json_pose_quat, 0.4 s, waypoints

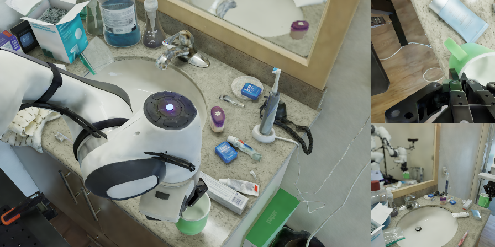R 368 -232 125, 2 1 -100, 95 -32 1, 6. Camera 132 -474 874, 44 41 -80, 68 -74 0
{"arm": {"position": [0.368, -0.232, 0.125], "rotation": [0.001, 0.813, 0.582, 0.011], "gripper": 0.006}}

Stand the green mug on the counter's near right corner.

{"arm": {"position": [0.367, -0.259, 0.090], "rotation": [0.013, 0.817, 0.576, 0.013], "gripper": 0.000}}
